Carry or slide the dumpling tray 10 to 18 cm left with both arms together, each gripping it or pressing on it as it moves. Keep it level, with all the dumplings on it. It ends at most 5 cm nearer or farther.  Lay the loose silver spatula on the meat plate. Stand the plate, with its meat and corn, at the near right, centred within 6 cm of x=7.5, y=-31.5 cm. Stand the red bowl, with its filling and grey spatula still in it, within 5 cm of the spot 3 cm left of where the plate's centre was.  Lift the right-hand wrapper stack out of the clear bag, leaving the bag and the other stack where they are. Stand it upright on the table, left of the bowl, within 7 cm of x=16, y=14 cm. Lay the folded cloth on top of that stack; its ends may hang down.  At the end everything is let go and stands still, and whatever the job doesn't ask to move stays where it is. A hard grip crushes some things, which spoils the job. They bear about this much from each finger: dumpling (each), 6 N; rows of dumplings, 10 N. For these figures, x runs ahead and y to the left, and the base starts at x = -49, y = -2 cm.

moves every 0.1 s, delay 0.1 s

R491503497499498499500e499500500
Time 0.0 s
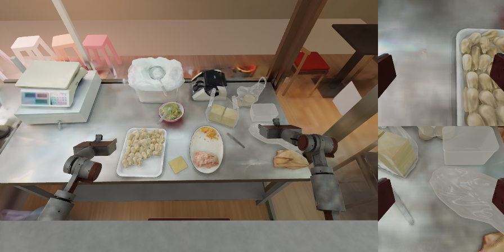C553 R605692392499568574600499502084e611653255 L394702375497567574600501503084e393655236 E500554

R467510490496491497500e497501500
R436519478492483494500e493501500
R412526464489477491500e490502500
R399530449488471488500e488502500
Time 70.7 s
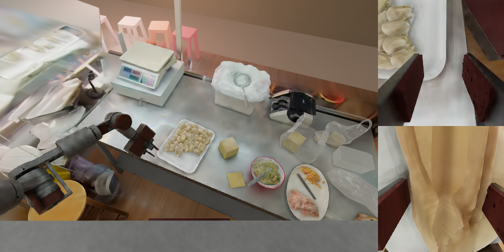C553 R707736272508600501554494584052e625647242 L453717365546589496452521415034e380627300 E500554

R500500500500500500485
R500500500500500500485
R500500500500500500485
R500500500500500500485
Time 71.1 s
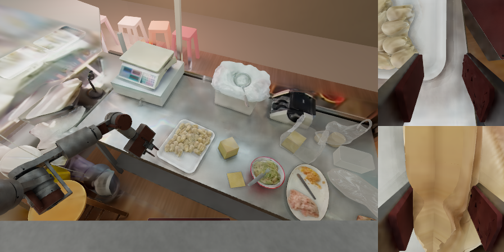C553 R707736272508600501554494584033e625647242 L453717365546589496452521415034e380627300 E500554

R500500500500500500485
R500500500500500500485
R500500500500500500487
R500500500500500500488
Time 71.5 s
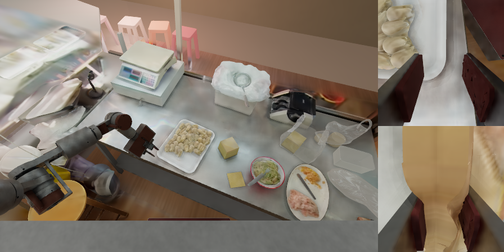C553 R707736272508600501554494584019e625647242 L453717365546589496452521415034e380627300 E500554

R500500500500500500493
R500500500500500500493
R500500500500500500493
hold
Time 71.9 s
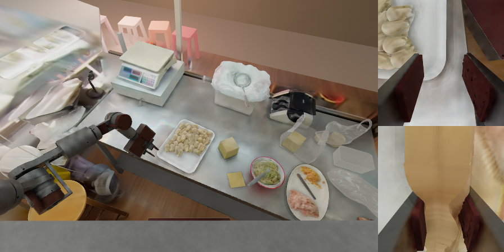C553 R707736272508600501554494584019e625647242 L453717365546589496452521415034e380627300 E500554

hold
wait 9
R500486500
R500471500
R500458500
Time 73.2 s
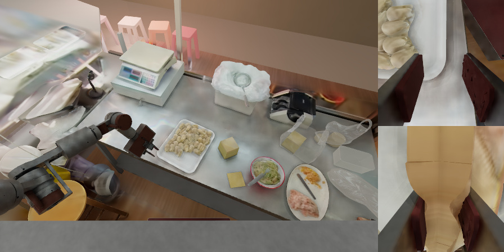C553 R707731272508600501554495584019e625648242 L453717365546589496452521415034e380627300 E500554

R500450500
R490452508504497499490
R480458515508494499490
R469465521511492499490
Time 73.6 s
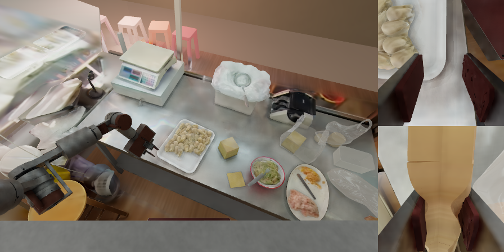C553 R703711275509599507550490586019e621649240 L453717365546589496452521415034e380627300 E500554

R465468524513491499490
R462470525514490500490
R463470525514490499490
R464470525514490499490
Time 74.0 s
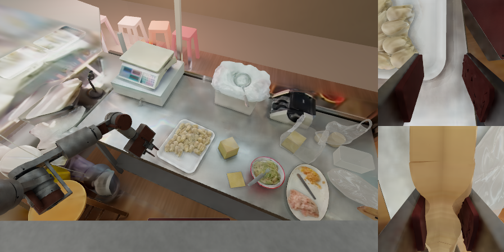C553 R688697286508596528537471588019e610651237 L453717365546589496452521415034e380627300 E500554

R463470525514490499490
R468473522512492499490
R472477519510493500490
R485488510505496500490e495500490
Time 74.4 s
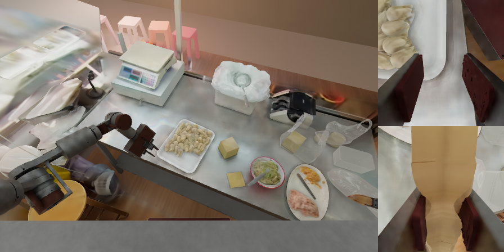C553 R675686296505589545525455586018e602652236 L453717365546589496452521415034e380627300 E500554

R496497502e500500490
hold
hold
hold
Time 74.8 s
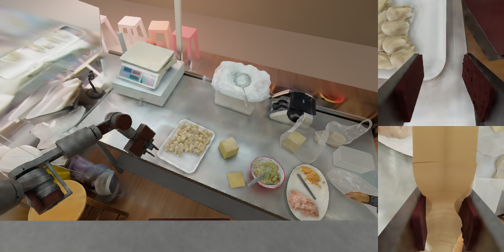C553 R673685296504589546525454585018e601652234 L453717365546589496452521415034e380627300 E500554

hold
hold
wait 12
R500500503e499500500
R499501512501500499490e499500501
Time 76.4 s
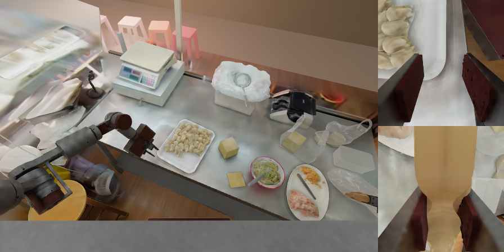C553 R673685296504589546525454585018e601652234 L453717365546589496452521415034e380627300 E500554

R497502523503499498490e498500502
R493503535503498498490e498500504
R490504546504497497490e499500506
R485504555505496497490e498500506
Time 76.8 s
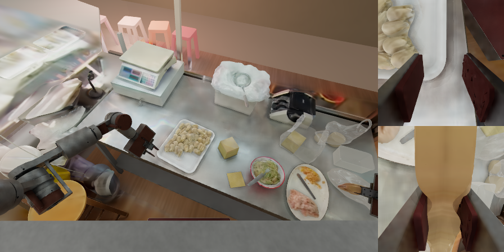C553 R671687311506586551521449584017e600652235 L453717365546589496452521415034e380627300 E500554

R479504562506496497490e498500507
R472503568507496496490e497500507
R464502572508496496490e497500506
R455502574509495496490e498500506
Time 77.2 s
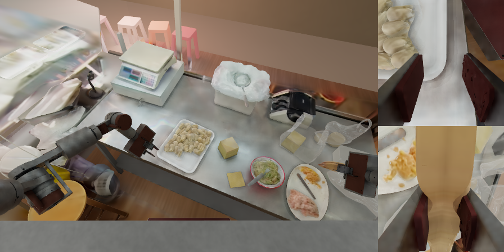C553 R659688339507580559514440579017e600652238 L453717365546589496452521415034e380627300 E500554

R446502573509494496490e499500507
R438502571510493497490e500501507
R431502566511492497490e500501506
R424502558511492497490e500501505
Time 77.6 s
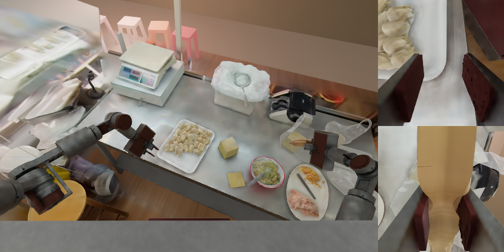C553 R634690369505570571504429570017e599652241 L453717365546589496452521415034e380627300 E500554

R419503550511492498490e501501505
R417504541511491499490e503501505
R417506531511490499490e504501505
R418507522511490500490e504501504
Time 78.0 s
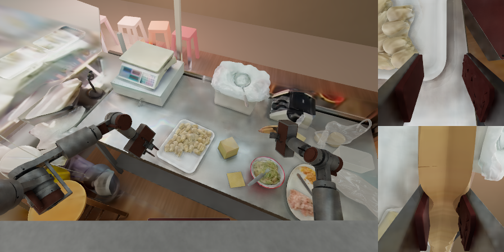C553 R600691387497558582495418557016e600653243 L453717365546589496452521415034e380627300 E500554

R421508513510490500490e504501504
R427509505509490500490e505500504
R434510499508491501490e506500504
R441511494507491502490e506500504
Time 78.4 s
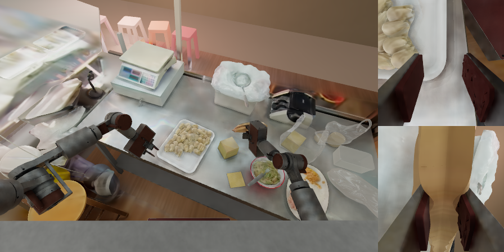C553 R569695390484546587490411545016e602653244 L453717365546589496452521415034e380627300 E500554

R449510491506491501490e505500503
R459509490505493501490e504500503
R468507490504494501490e504500502
R478506492503495500490e503500502
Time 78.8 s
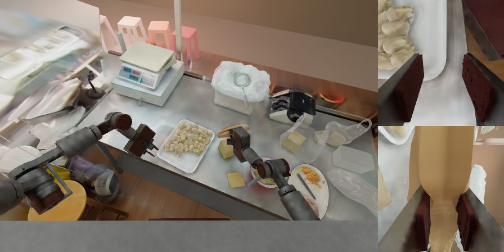C553 R551699386474539588487408537016e604653245 L453717365546589496452521415034e380627300 E500554

R488504495502497500490e502500501
R495501499e500500501
hold
hold
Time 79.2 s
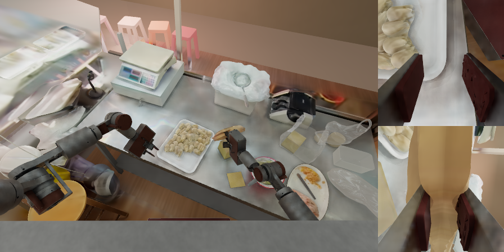C553 R548700385472537588486407535015e605653245 L453717365546589496452521415034e380627300 E500554

hold
hold
hold
hold
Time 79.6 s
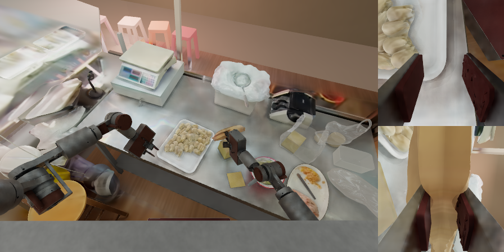C553 R548700385472537588486407535015e605653245 L453717365546589496452521415034e380627300 E500554

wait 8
R501505498
R502511496
R502513495499501501490
R503512494
R503512493
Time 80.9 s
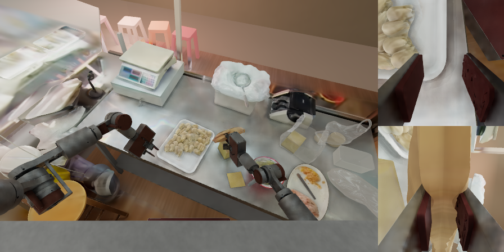C553 R549705383472538588486407535015e605653245 L453717365546589496452521415034e380627300 E500554

R503511494
R503509493
R503508490
R504506489
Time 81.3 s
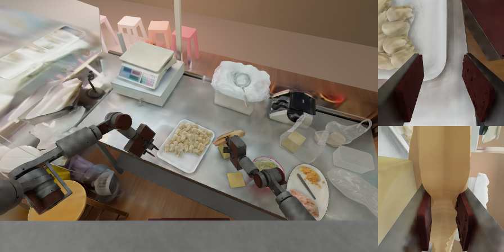C553 R550709380472537588487407535015e606653243 L453717365546589496452521415034e380627300 E500554

R504505490
R504505490
R504504490
R504504490
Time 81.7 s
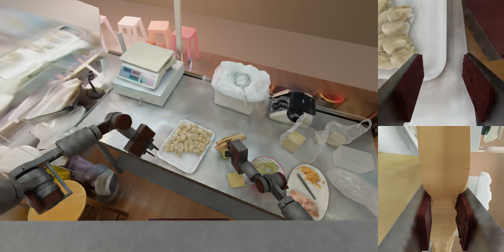C553 R552711376472538588487407535015e607654240 L453717365546589496452521415034e380627300 E500554

R504504490
R503502494500500500514
R501501499500500500511
hold
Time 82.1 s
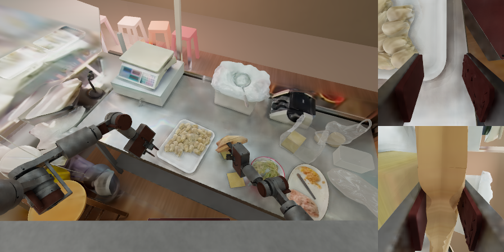C553 R553712373472538588486407535026e609654237 L453717365546589496452521415034e380627300 E500554

hold
hold
hold
R502497494
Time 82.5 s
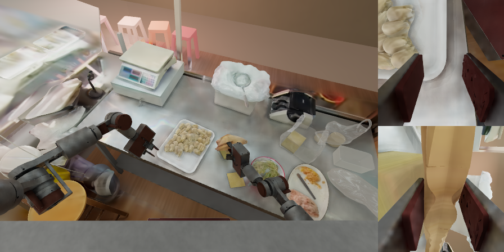C553 R553712373472538588486407535026e609653237 L453717365546589496452521415034e380627300 E500554

R503495489
R504496489
R504496489
R504494488
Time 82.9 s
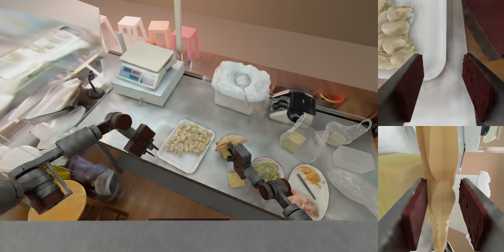C553 R554709369472537588487407535026e610653232 L453717365546589496452521415034e380627300 E500554

R504494487
R504494488
R504494488
R503496492
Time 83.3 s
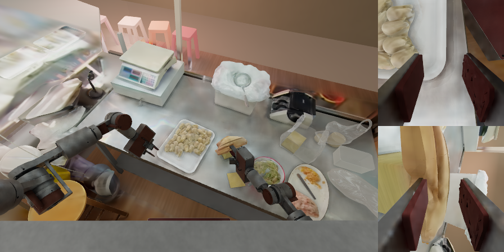C553 R555707364472537588487407535026e611653226 L453717365546589496452521415034e380627300 E500554

R505483486500500500525
R507467478500500500525
R507469479500500500509
R506475485
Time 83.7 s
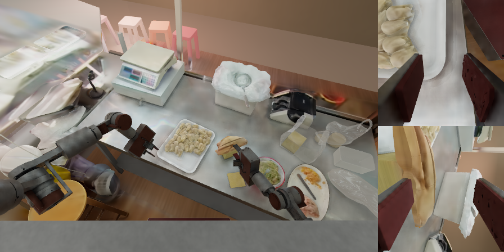C553 R557696357472537589488407535051e613652218 L454717365546589496452521415034e380627300 E500554

R503487493
R501497498
hold
hold
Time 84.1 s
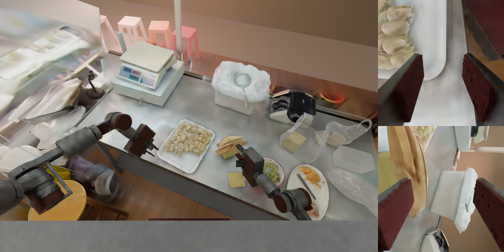C553 R558693356472537589487407535051e614651215 L453717365546589496452521415034e380627300 E500554

hold
hold
hold
hold
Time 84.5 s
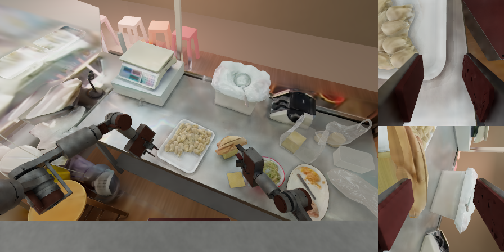C553 R558693356472537589487407535051e614651215 L453717365546589496452521415034e380627300 E500554

hold
hold
hold
hold
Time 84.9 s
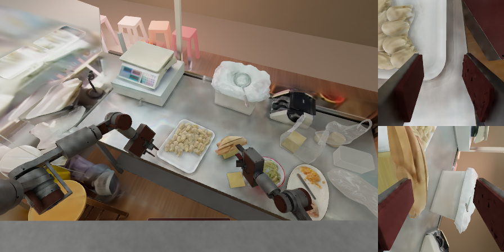C553 R558693356472537589487407535051e614651215 L453717365546589496452521415034e380627300 E500554

hold
hold
hold
hold
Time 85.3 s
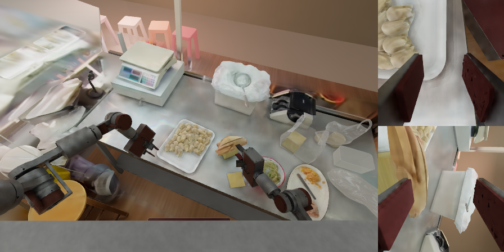C553 R558693356472537589487407535051e614651215 L453717365546589496452521415034e380627300 E500554

done
